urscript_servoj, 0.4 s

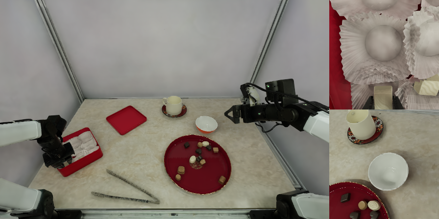R joints 11 63 54 -30 -14 2, 323 -293 237, 69 38 -62, 35 -92 -17, 90. L joints 6 79 40 -48 -2 -31, 210 432 41, 6 5 -100, 62 -79 0, 19. Camera -166 0 666, 77 0 -64, 0 -100 -1
servoj([0.1927, 1.1026, 0.9454, -0.5243, -0.2374, 0.0371]) # right
rq_move(0) # right
servoj([0.1064, 1.3752, 0.7000, -0.8311, -0.0375, -0.5479]) # left
rq_move(201) # left

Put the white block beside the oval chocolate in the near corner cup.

servoj([0.1003, 1.3943, 0.6911, -0.7935, -0.0383, -0.5546]) # left
rq_move(165) # left
